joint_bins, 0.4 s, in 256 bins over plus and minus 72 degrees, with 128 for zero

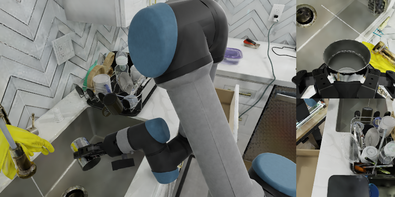R joints -168 -53 143 -233 -51 -153, 399 379 92, 48 74 -47, -31 64 70, 61. Camera -83 405 652, 70 -40 -60, -50 -87 0

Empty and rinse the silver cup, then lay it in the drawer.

135 130 128 124 118 166 62
